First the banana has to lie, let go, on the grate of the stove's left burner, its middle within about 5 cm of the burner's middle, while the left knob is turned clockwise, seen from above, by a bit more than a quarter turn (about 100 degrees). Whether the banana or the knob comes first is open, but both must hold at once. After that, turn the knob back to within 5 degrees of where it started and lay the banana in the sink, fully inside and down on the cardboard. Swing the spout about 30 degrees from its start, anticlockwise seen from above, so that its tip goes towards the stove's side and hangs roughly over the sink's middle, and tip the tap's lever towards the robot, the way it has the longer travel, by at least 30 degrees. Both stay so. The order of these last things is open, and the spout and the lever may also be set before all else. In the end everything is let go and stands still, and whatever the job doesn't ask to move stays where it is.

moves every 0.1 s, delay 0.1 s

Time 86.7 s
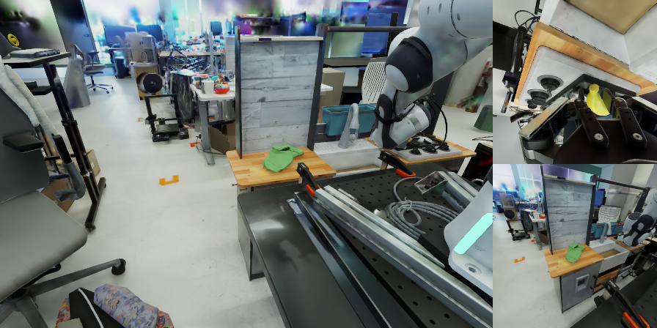C528 R670612504552573545431505572032e599506389

hold
hold
R501502501
R501503501
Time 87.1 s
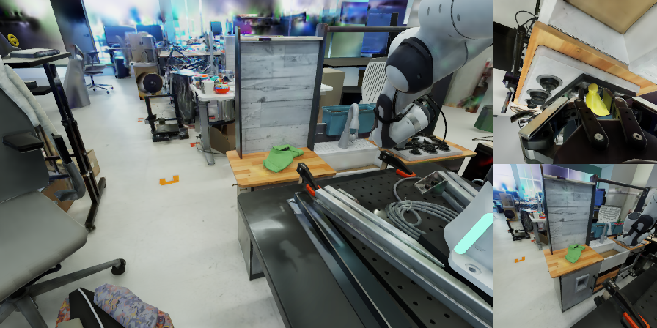C528 R670612504552573544431505573032e599506389

R502504502
R502505502
R502505502
R502505503
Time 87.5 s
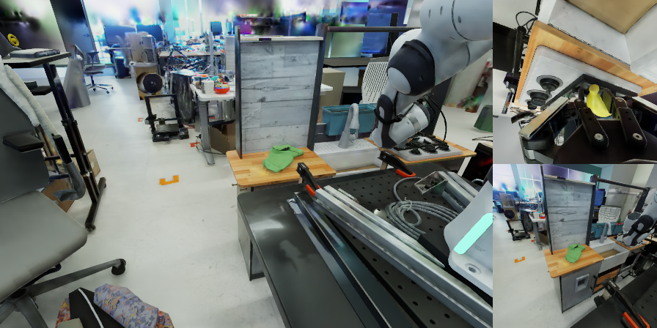C528 R671612505552573543432505573032e600508388

R502505503
R502505503
R501504503
R500503502
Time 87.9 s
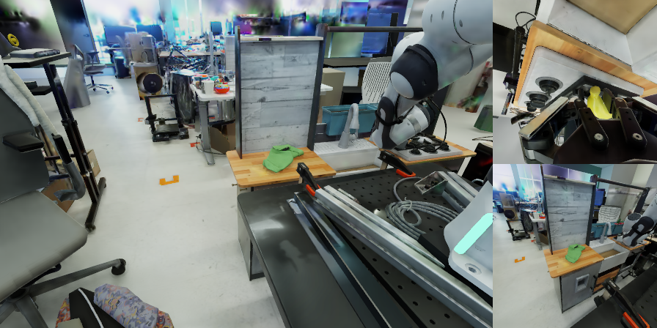C528 R672614505552574543432505573032e602510388

R500501502
R499501501
hold
R500500500500499499468
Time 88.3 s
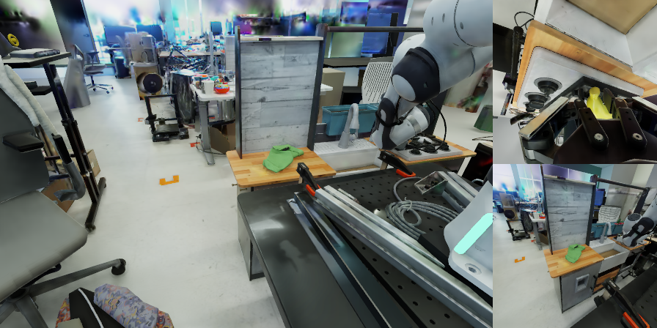C528 R672614506552574544432505573032e603511387

R500500500500499499468
R500500500500499499471
R500499500500499499480
R501499500500499499487
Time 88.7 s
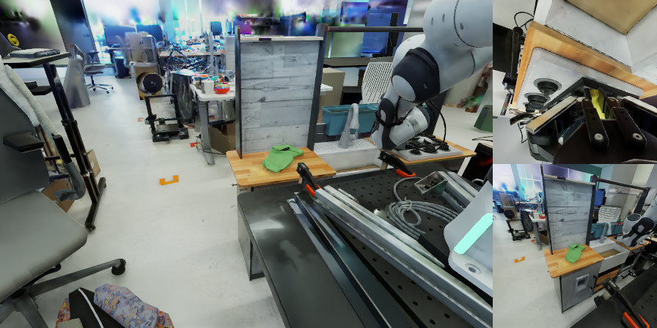C528 R672614506552574544432505573013e603511387

R501499500500500499488
R501499500500500500488
R500499500500500500488
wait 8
R499485498
R498471496
R493462487498498502490
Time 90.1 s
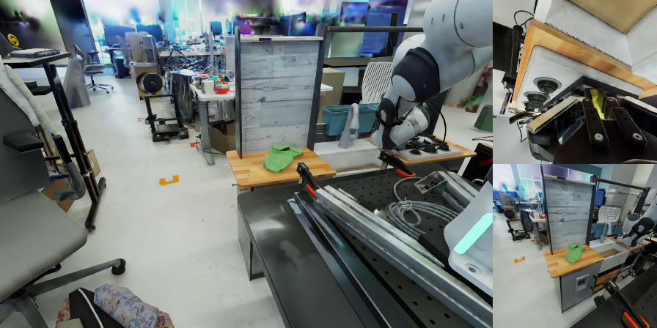C528 R672613506552573545431505572012e603509388

R487459477495496504490
R478464462491492509490
R470470450487488514490
R464474441485485517490
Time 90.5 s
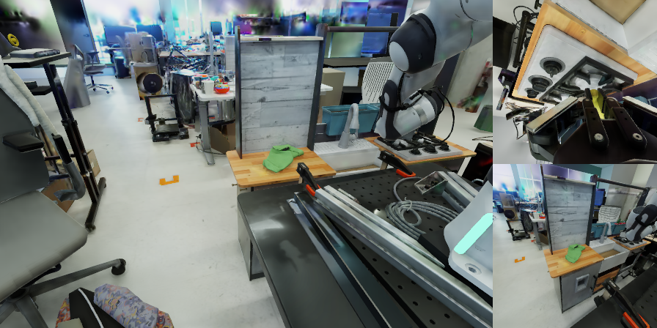C528 R671603503548575545427504569012e602494391

R461472437484482519490
R468475451489486514490
R476480465493491509490
R482489476495495504490
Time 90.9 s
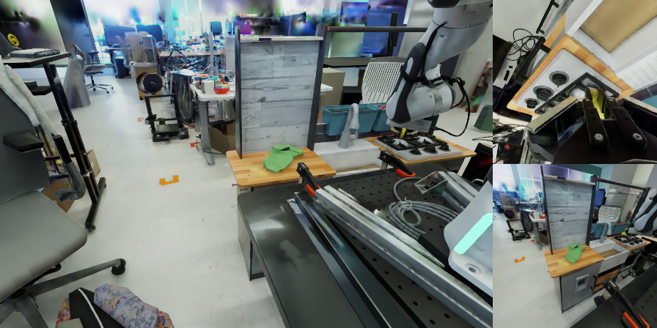C528 R665597491530586541418500558012e612472388

R484498483496497502490
R488502488497499502490
R493501490
R498499493
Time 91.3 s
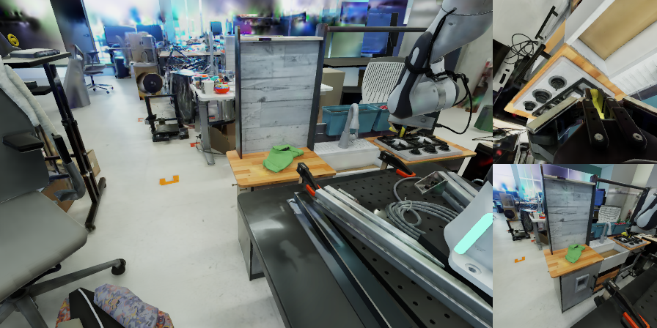C528 R661596488526588540417500555012e613466387

R501497496
R501497498
R502498500
hold
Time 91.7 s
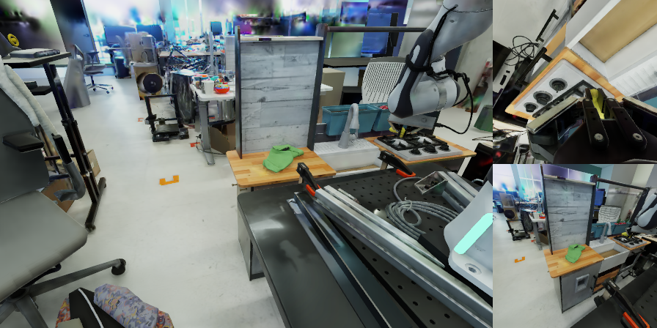C528 R660596486526588539416500555012e613465387

hold
R501502500
R501502500
R501502500
R501502501
hold
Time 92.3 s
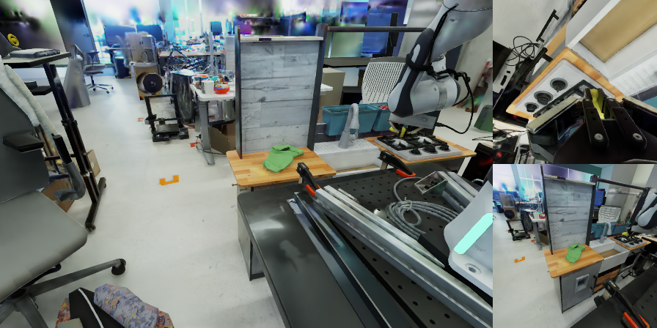C528 R661595486526589539417500555012e613464386

hold
hold
R500501502e499502501
R499502501500499499490e498502501
R497504500498498499490e495503502
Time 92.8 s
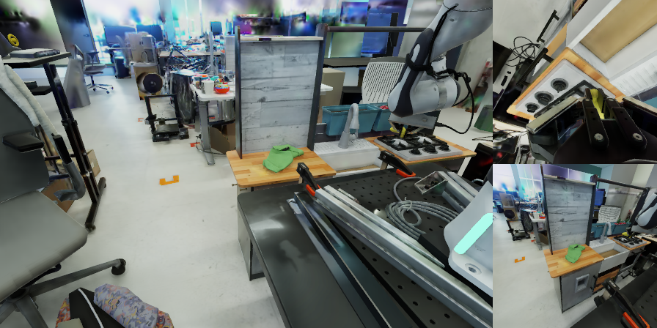C528 R661595486526589538417500556012e613464386

R495506499497497498490e491504504
R492508498495495498490e486504505
R489510497494494497490e482505506
R487511496493493497490e479506507
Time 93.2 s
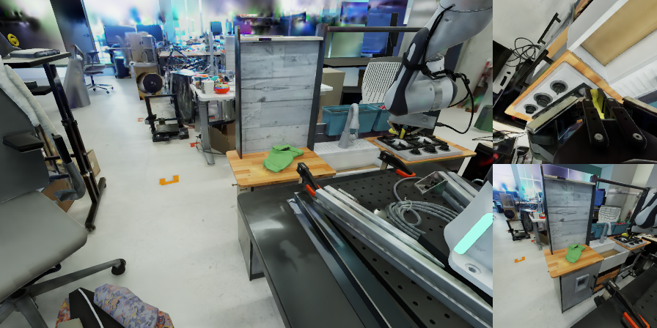C528 R660597485525590536415502553012e611465387

R487512494493492497490e476506507
R486513492492491497490e473507507
R484513491492490497490e471507507
R481514490492489497490e470507506
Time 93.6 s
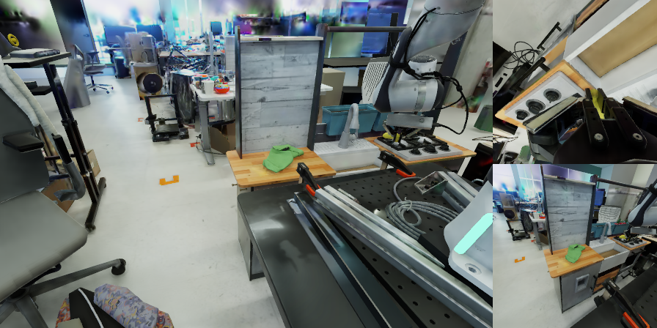C528 R654600483522592531411506546012e605466389

R478514490492488498490e469507506
R475514489493487499490e468507505
R473513489494486499490e467507504
R472512490495486500490e467507503
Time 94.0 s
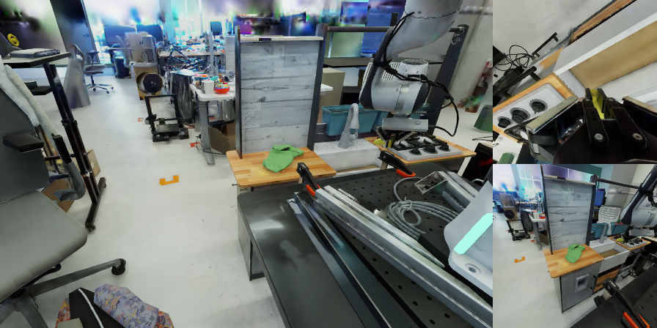C528 R645605479518595526406508534012e597467390

R470511490495485500490e467506502
R469510491496485500490e467506501
R469509492498485501490e468506500
R470508493499486501490e469506499
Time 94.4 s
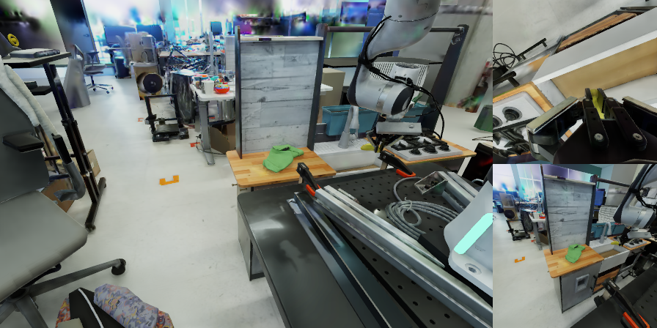C528 R633609476510597524402505519012e588468391

R471507494501486501490e471506498
R473506496502487500490e473506498
R476505497502487500490e475505497
R479503498502489499490e477505497
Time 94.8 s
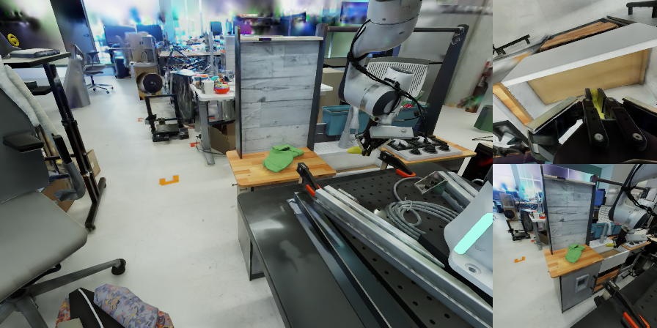C528 R621612475502597526400500505012e580470390

R483502499502490499490e480504497
R488501499503492499490e483504497
R494500499502494498490e487503498
R501499499501496498490e490503498
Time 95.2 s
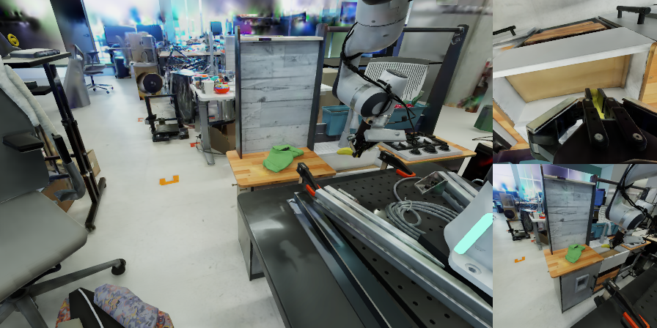C528 R612613475496596528400498495012e575470390

R506499499501498497490e494502499
R509498499500499497490
R511498499500500497490
R511499499500501497490
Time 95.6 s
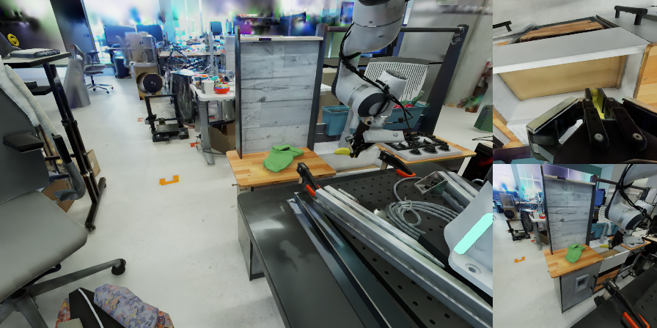C528 R610614475495596529400497491012e574471389

R511499499500501497490
R510499499500501497490
R509499499500501497490
R506499499
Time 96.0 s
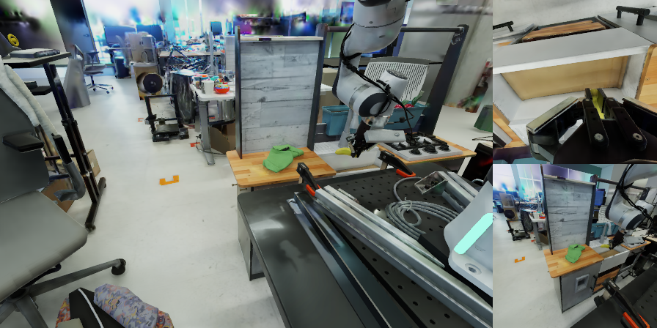C528 R612613475496596529400498492012e574471389

R503499500
hold
hold
R499514503
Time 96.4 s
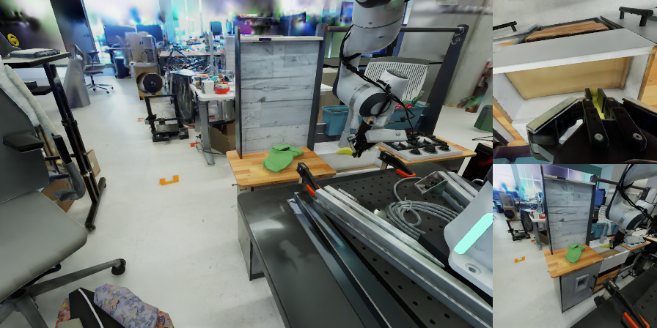C528 R612613475497596529400499491012e573471389

R498529506
R496542510
R494551514
R494554518
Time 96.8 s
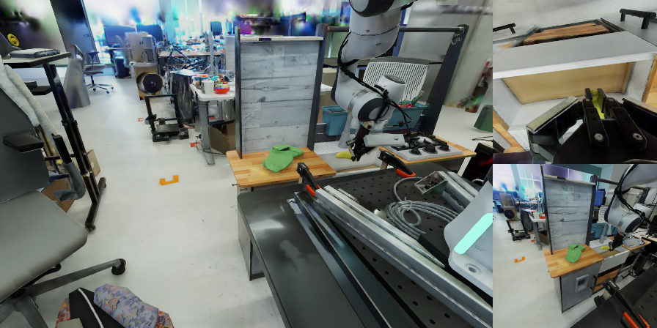C528 R612619474497596528400500491012e573476390

R495555520
R498543519
R500532517
R501522516
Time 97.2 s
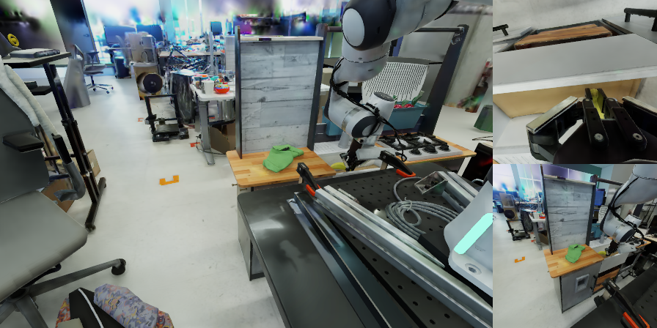C528 R610633476498596527400500491012e573490390

R501515515
R502509513
R502506510
R502504508
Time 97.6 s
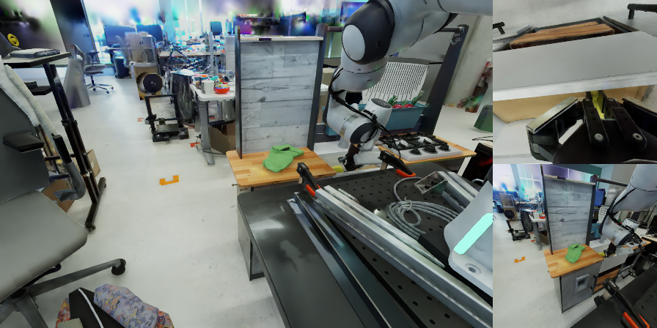C528 R610637478498596528400500491012e574495390

R502502507
R502502507
R502502506
R501502505
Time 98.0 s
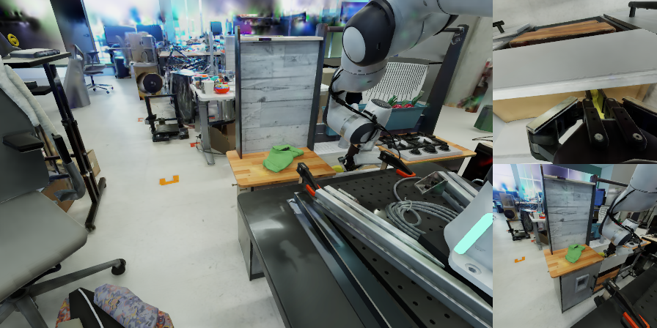C528 R610637479498596529400500492012e574496390

R501502503
R500502502
hold
hold
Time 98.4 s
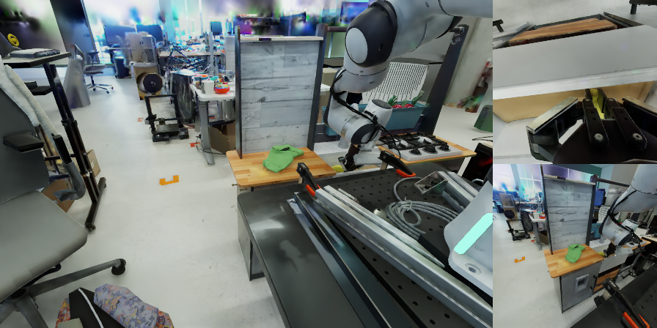C528 R610638480497596529400500493012e576497390

hold
hold
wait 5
R500499499500500499518
R500499499500500499518
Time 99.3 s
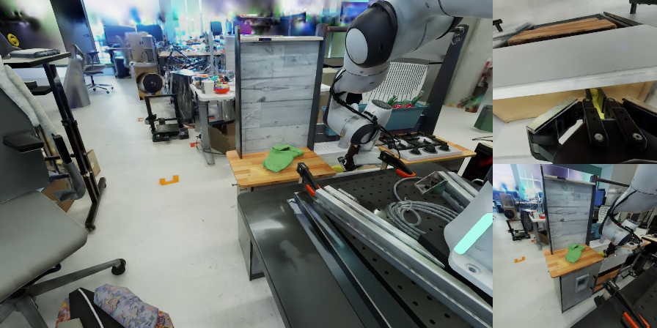C528 R610638480497596529400500493012e576497390

R500499498500500500518
R500500498499500500510
R500500498
R500500498
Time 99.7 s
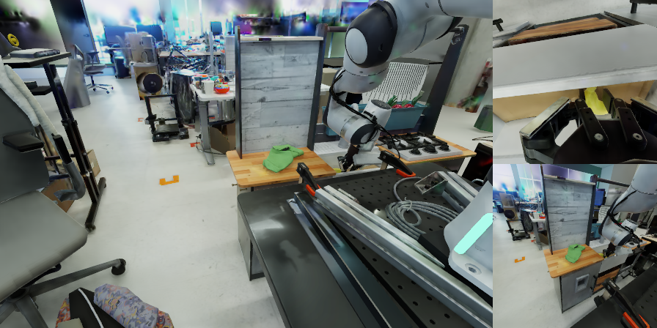C528 R610638480498596529400500493030e576497390

R500500498
R500500498
hold
hold
hold
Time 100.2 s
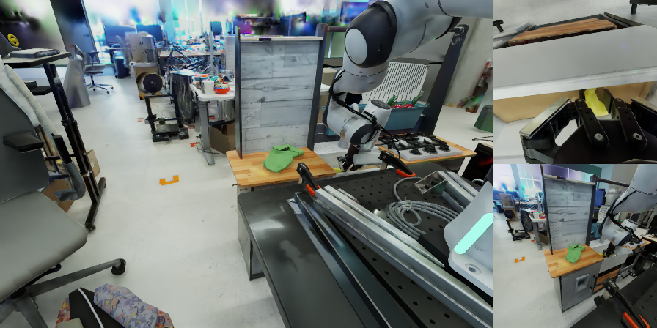C528 R610638480498596529400500493030e576497390

hold
R500485497
R501471495
R502457492
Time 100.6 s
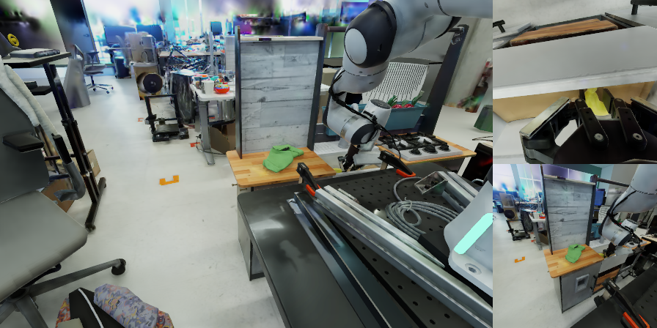C528 R611637479499596529400501493030e575496390

R501445490
R507435487
R512429483500498502500
R519427481500497503500
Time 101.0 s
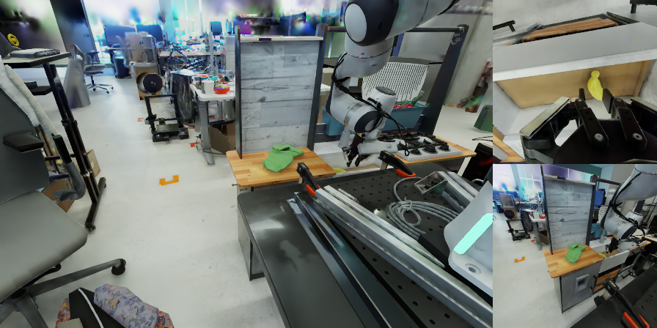C528 R614625479501596529400503494030e574485390

R523426480500497503500
R529431485504502503500
R533436491507506503500
R538445500512510503500
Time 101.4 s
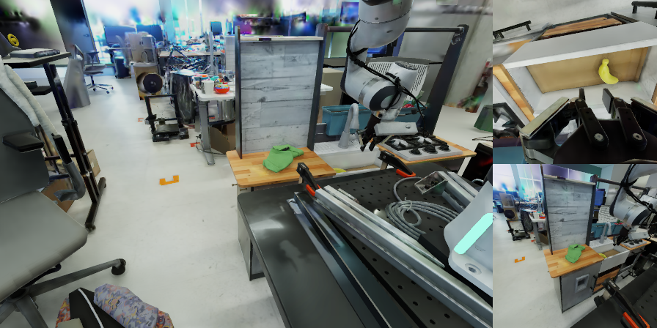C528 R624605477502595530400503497030e575468389

R544451508516513503500
R533466508513510502500
R519480505508505501500
R504490503505501500500
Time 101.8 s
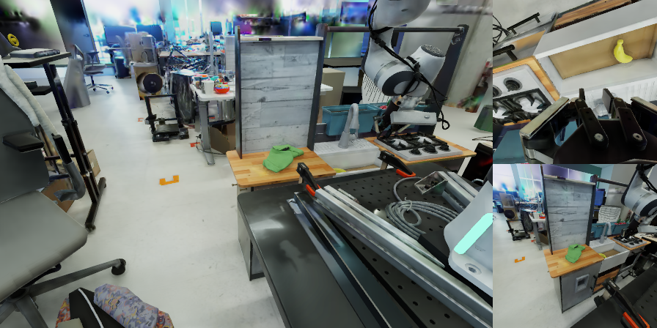C528 R637593478504591540400500509030e580459388

R495495503503500499500
R493496503503499499500
R495495503503499499500
R498494502
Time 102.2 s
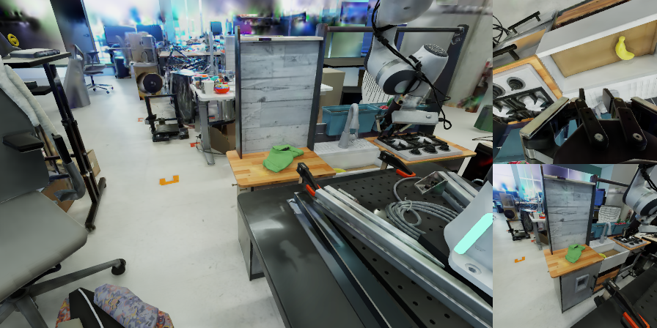C528 R637592478504591542401500511030e582458387

R501495501
R502496500
R502498500
hold
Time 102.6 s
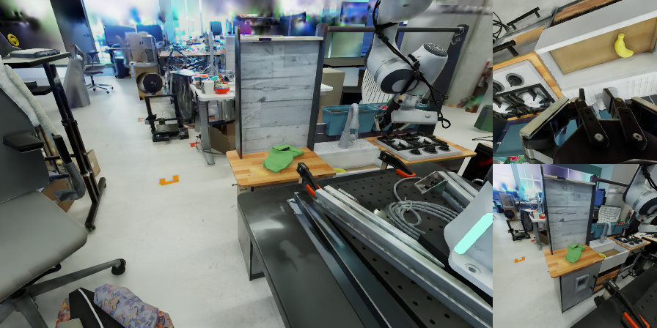C528 R636591479504590544400500510030e582457387

hold
R499502500
R499502500
hold
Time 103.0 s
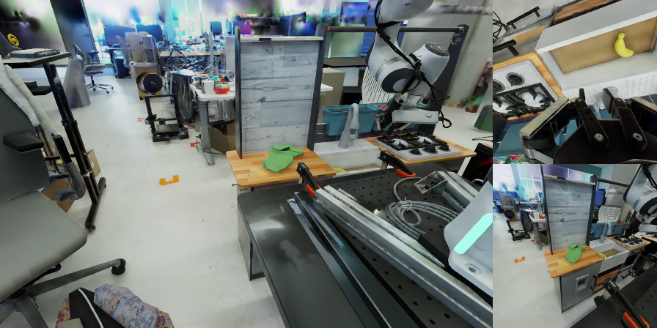C528 R636590478504590544400500509030e583457387

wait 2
R505502504500501500500e499506502
R516504516502502502500e499518506
R530505534506502503500e499536511
R540505556509500505500e500557515
R536505575511495505500e499577517
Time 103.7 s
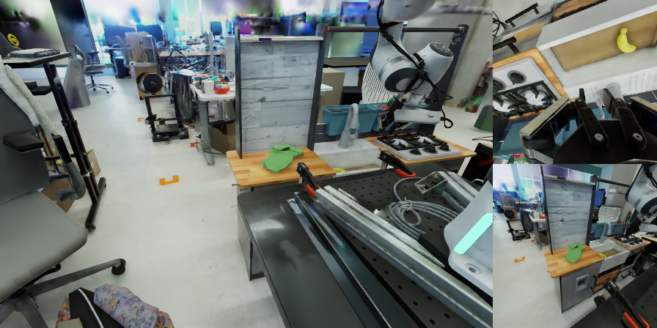C528 R640589482502588547401497511030e583460388

R517506587511488504500e499590515
R485510589509482503500e497596511
R454518581505477503500e496594505
R434526564501475503500e496584501
